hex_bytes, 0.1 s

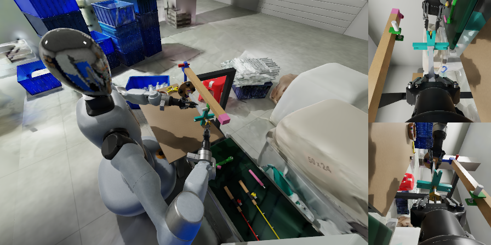R 144 689 568, 18 -4 98, -7 -100 -3, 34. L 85 687 740, 98 9 -16, -9 100 -3, 18. Camera 1304, 0 76 65, 100 0 0

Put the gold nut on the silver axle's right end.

8087FE807800800800FFF800800800800800800FFF
